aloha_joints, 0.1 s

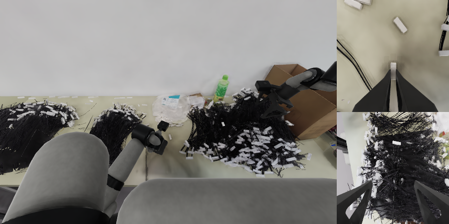R joints -47 78 -49 -98 17 6 -67, 476 -334 232, 5 37 -93, 99 -13 0, 79. L joints 13 28 -21 -131 17 81 4, 411 108 32, 33 -16 -93, -46 -89 -1, 9. Torso joints 664. Base. Camera 64 62 645, 69 0 -72, 0 -100 0
[0.235, 0.491, -0.361, -2.286, 0.291, 1.406, 0.077, 0.10, -0.823, 1.369, -0.860, -1.708, 0.300, 0.104, -1.174, 0.88, 0.664, 0.000, 0.000, 0.000]

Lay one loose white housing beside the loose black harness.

[0.237, 0.491, -0.363, -2.274, 0.288, 1.392, 0.073, 0.02, -0.823, 1.369, -0.860, -1.708, 0.300, 0.104, -1.174, 0.89, 0.664, 0.000, 0.000, 0.000]
